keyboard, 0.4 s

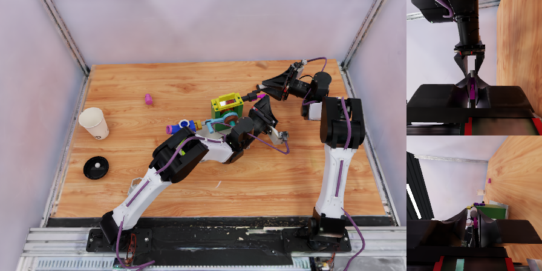R 192 806 690, -89 -4 45, -1 100 6, 25. L 195 820 632, 69 -6 72, -4 99 13, 10. Camera 955, -3 86 51, 100 4 0

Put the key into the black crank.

R> x1 L> a11 f1 w2 i1 q1 x10
